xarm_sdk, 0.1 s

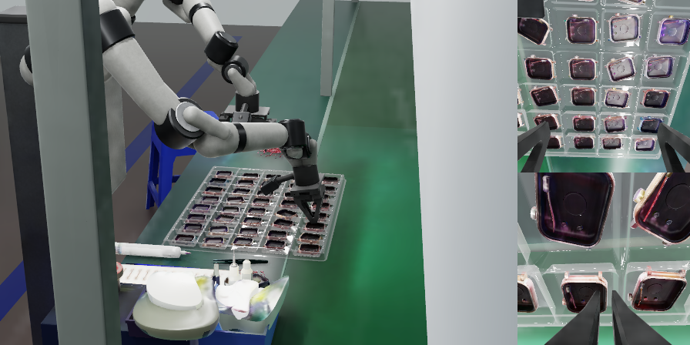R 476 77 23, 19 -2 -98, 7 100 -1, 10. L 300 187 155, -1 1 -100, -100 -1 1, 89. Camera 633 -1735 830, -15 92 -36, 99 16 0
right.set_servo_cartesian([476.3, 77.1, 23.1, -179.5, 10.8, 175.9])
right.set_gripper_position(91)
left.set_servo_cartesian([300.0, 187.2, 155.1, 179.4, 0.6, -89.5])
left.set_gripper_position(842)

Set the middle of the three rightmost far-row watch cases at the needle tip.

right.set_servo_cartesian([477.4, 70.7, 43.3, -179.8, 9.2, 174.2])
right.set_gripper_position(88)
